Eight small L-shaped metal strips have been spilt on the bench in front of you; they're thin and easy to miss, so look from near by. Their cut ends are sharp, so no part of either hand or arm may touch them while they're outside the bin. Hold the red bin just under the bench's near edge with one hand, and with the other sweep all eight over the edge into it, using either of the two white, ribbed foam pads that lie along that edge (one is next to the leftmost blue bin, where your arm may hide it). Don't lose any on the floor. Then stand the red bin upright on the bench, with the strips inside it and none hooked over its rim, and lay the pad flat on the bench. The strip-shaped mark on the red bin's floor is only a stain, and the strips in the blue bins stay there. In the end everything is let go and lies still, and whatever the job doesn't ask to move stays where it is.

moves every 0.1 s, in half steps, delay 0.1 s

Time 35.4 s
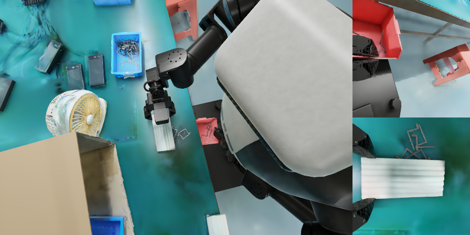C578 R484715292499596471402494483074e550638362 L548736285465565567592539510002e610634193

R551506510
R551506508
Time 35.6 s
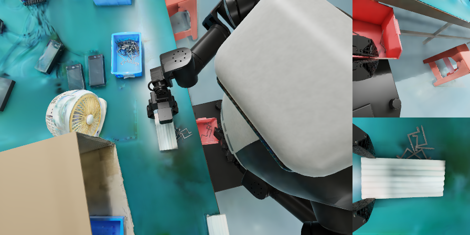C578 R487715293499596472402494482074e553637363 L548736285465565567592539510002e610634193

R551506510503498494490
R551506510503500494490
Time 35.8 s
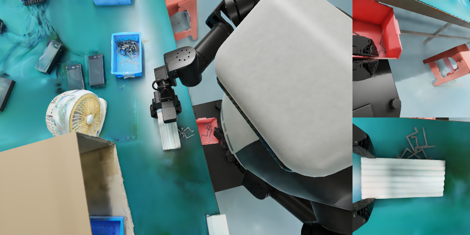C578 R490715294499596472402494482074e555636364 L548736285465565567592539510002e610634193

R553506510
R553506508503498494490
